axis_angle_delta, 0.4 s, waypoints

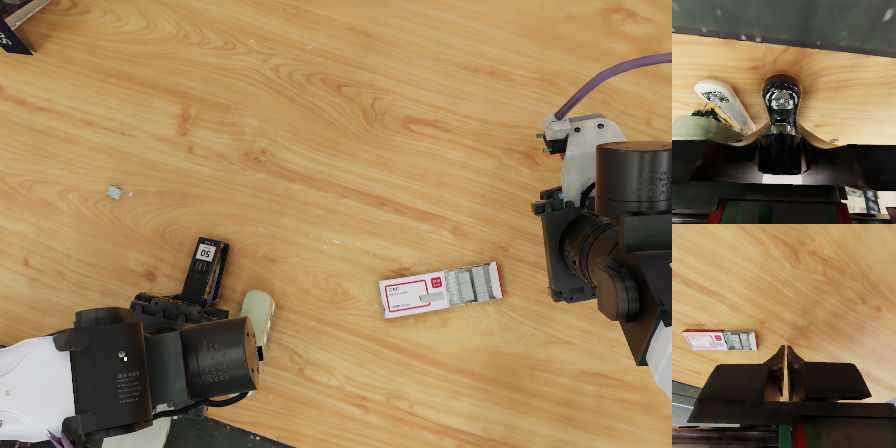R 304 -183 43, 30 17 -94, 48 -88 0, 2. L 143 146 14, 13 2 -99, -11 99 0, 35. Camera 155 -3 759, 16 6 -99, 32 -95 0

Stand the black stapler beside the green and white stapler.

right position: 0.0 0.0 0.0; gripper: 0.1
left position: 0.1 0.0 -0.1; rotation: 0.00 -0.93 -0.36 0.3; gripper: 2.3
